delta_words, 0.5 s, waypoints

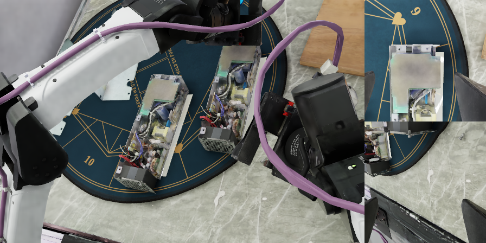R -52 575 245, -46 69 55, 71 66 -24, 87. L -87 580 514, 20 71 68, 96 0 -28, 87. Camera 701, -27 83 48, 95 31 0

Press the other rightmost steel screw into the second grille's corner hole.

R down 3 tipaway 0 open 1 L left 2 up 3 away 1 tipaway 0 open 1
